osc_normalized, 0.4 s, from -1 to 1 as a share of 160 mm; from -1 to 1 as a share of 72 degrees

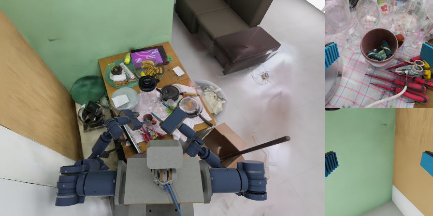R 423 14 379, 68 73 0, -73 68 2, 92. L 470 136 167, 45 -54 -71, -76 -64 0, 92. Camera -85 18 1288, 49 -3 -87, -2 -100 2

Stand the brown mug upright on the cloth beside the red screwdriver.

[0.000, 0.000, 0.000, 0.000, 0.000, 0.000, -1.00, -0.063, 0.060, 0.162, 0.000, 0.000, 0.000, -1.00]
